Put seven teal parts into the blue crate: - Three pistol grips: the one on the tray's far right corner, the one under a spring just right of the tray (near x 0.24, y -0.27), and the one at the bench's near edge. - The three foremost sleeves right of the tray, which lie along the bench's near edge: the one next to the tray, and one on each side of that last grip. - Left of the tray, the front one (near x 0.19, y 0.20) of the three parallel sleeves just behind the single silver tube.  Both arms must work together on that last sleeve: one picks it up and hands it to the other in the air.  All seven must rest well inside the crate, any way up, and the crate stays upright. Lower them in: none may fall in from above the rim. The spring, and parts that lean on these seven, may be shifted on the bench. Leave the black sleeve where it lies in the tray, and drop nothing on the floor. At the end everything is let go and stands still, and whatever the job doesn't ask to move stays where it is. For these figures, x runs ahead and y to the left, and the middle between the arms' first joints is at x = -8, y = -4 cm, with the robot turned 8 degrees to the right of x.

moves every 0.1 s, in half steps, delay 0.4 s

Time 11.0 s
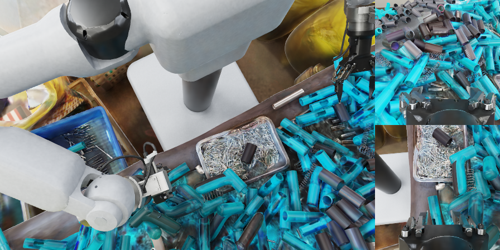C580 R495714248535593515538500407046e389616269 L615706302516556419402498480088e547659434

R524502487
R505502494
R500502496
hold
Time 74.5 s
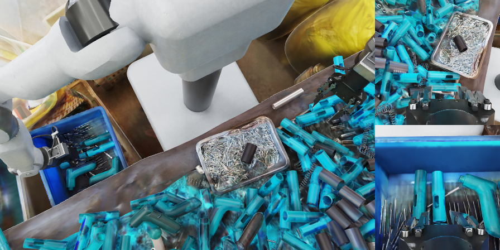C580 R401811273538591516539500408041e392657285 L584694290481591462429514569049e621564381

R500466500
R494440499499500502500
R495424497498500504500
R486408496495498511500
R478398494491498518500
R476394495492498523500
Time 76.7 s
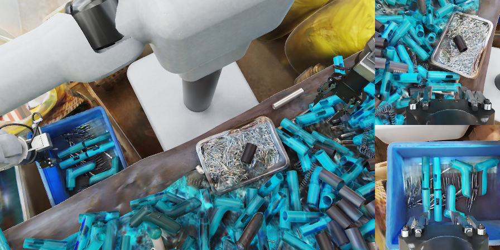C580 R387766267507600503539500408041e395601260 L584694290481591462429514569049e621564381

hold
hold
hold
hold
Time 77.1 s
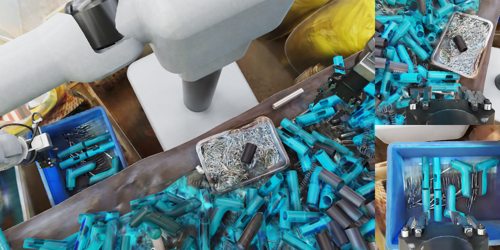C580 R387766267507600503539500408041e395601260 L584694290481591462429514569049e621564381

hold
hold
hold
hold
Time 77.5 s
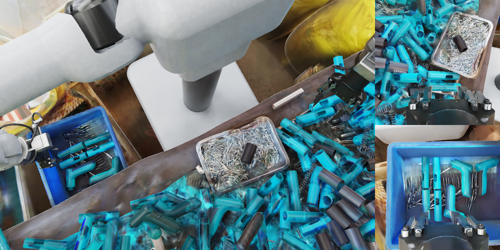C580 R387766267507600503539500408041e395601260 L584694290481591462429514569049e621564381

done
